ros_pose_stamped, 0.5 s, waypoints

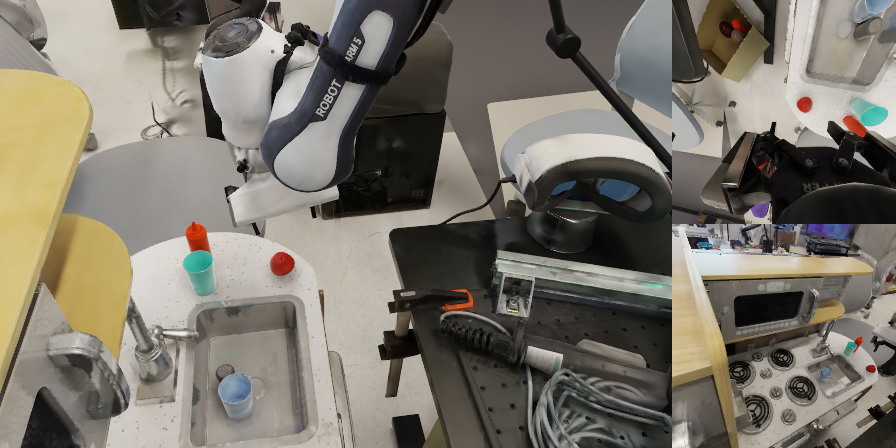R 505 -324 119, -11 -16 -98, 98 17 -14, 88. Camera 487 277 697, -7 -71 -70, -99 10 0
pose: {position: {x: 0.5053, y: -0.3242, z: 0.1190}, orientation: {x: 0.637, y: 0.764, z: -0.096, w: 0.008}}
gripper: {position: 0.0876}

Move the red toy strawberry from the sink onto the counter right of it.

pose: {position: {x: 0.5042, y: -0.3233, z: 0.1229}, orientation: {x: 0.639, y: 0.763, z: -0.098, w: 0.005}}
